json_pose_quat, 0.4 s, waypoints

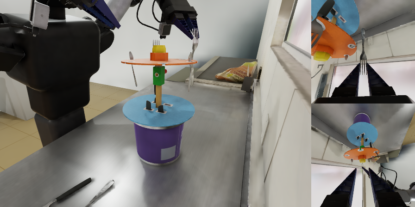R 363 -111 416, 36 61 -71, -87 49 -2, 40. L 494 114 380, 62 -33 -71, 47 88 0, 23. Camera 666 -477 424, -42 81 -41, 89 46 0
{"right": {"position": [0.363, -0.111, 0.416], "rotation": [0.336, -0.469, 0.796, 0.182], "gripper": 0.040}, "left": {"position": [0.494, 0.114, 0.380], "rotation": [0.367, 0.226, 0.897, -0.094], "gripper": 0.023}}

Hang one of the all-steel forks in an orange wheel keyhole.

{"right": {"position": [0.364, -0.111, 0.416], "rotation": [0.338, -0.467, 0.796, 0.183]}, "left": {"position": [0.489, 0.105, 0.371], "rotation": [0.370, 0.225, 0.897, -0.091], "gripper": 0.000}}
